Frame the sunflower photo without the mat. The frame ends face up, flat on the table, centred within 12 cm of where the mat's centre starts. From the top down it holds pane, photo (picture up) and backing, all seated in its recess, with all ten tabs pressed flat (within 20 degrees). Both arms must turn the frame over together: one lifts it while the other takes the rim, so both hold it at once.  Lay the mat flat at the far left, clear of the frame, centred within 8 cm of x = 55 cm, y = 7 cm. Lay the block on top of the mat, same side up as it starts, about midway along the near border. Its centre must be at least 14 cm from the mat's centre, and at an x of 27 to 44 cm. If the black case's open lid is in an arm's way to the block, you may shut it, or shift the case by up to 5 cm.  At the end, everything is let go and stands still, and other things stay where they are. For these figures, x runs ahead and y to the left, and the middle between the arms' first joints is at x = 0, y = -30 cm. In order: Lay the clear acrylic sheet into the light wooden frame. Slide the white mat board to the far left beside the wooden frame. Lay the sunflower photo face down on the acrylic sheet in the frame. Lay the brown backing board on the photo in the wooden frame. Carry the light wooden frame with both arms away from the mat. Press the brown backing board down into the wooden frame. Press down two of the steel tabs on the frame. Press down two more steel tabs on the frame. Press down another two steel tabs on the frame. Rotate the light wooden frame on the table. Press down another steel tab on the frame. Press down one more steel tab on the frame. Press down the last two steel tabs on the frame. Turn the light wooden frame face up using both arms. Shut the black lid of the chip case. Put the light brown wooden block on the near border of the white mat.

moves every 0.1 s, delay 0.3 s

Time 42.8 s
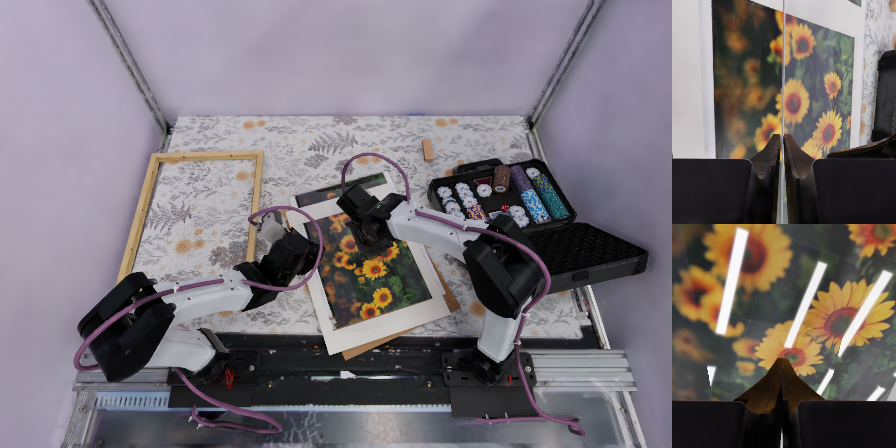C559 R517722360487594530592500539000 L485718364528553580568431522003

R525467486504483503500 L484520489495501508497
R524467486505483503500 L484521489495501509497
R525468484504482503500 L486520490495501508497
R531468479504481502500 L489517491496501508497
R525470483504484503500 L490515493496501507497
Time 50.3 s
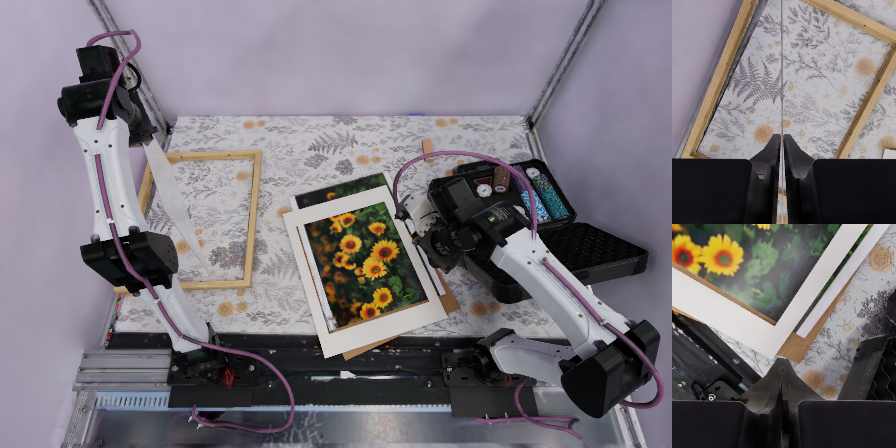C559 R545697343468591527564500577000 L393658399470576558589500545003

L500502498
L500502498
L500502498
L500502498
L500502498
L500502498
L500502498
L500502498
L501502498
L501502499
L501502499
L501502499
L500507499
L498511500499499500498
L497513501
L496504503503499501498
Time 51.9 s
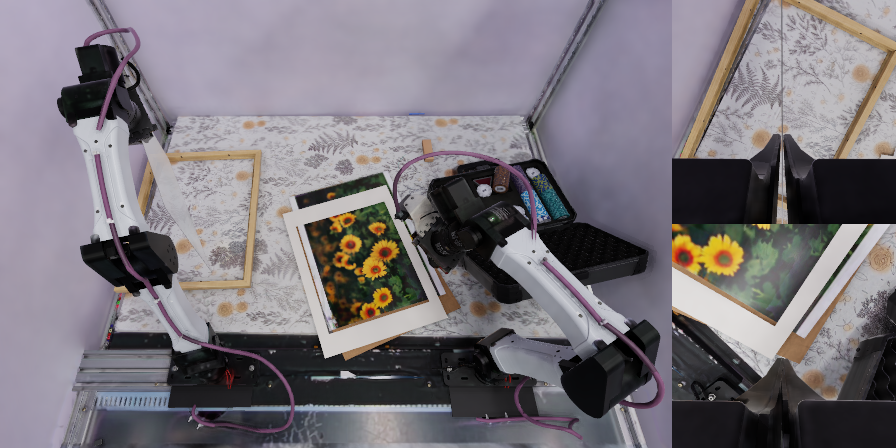C559 R545697343468591527564500577000 L392658400470575559589500545003

L496496503506499501498
L498496499504499501514
L499497497504499501508
L500498497503499501506
L500497498504499501500
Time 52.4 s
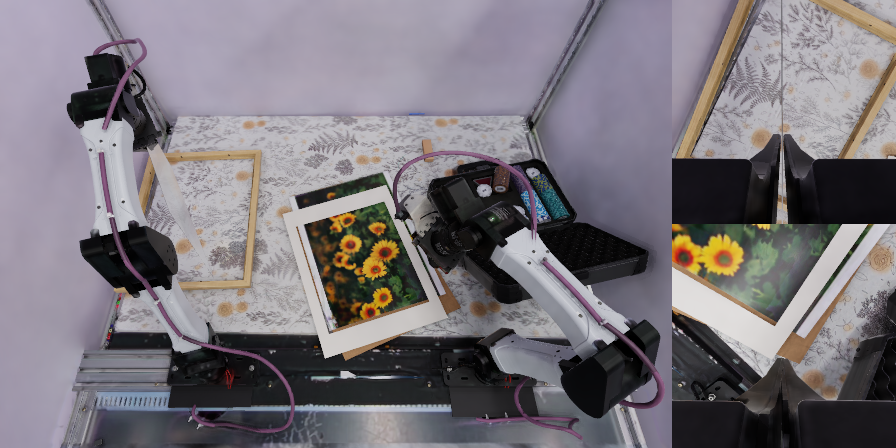C559 R545697343468591527564500577000 L391666401471578556589500546003

L500491499505499501500
L500488500506499501500
L500486499506499501500
L500486499505499501500
L500487498505499501489
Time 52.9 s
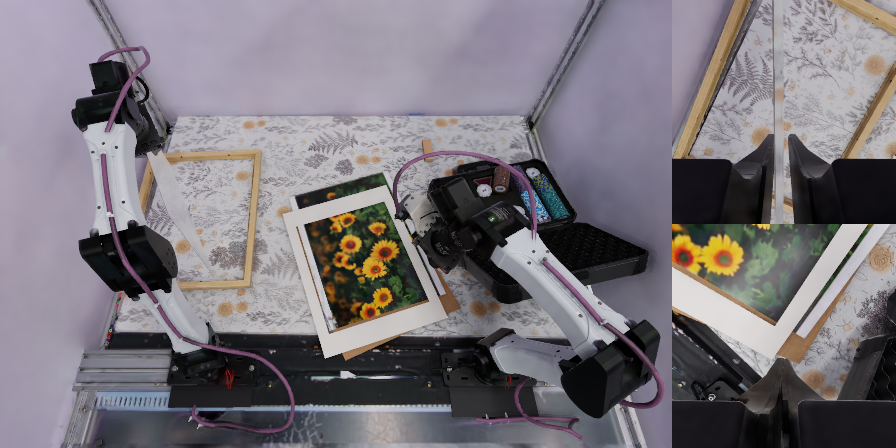C559 R545697343468591527564500577000 L392669400471579554589501546010

L500487498505499501489
L500488498504499501495
L500489499504500501500
L499493501503500501500
L499496502
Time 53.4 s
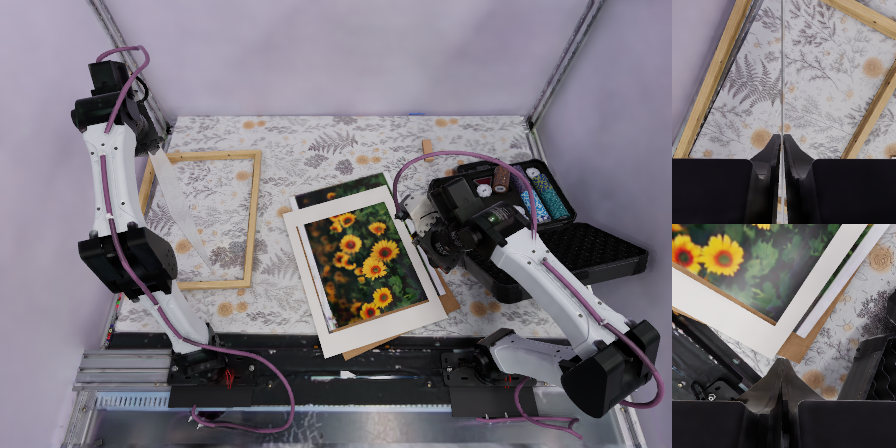C559 R545697343468591527564500577000 L392668400471578556589500546003

L499499502
L499501501
L499502501
hold
hold
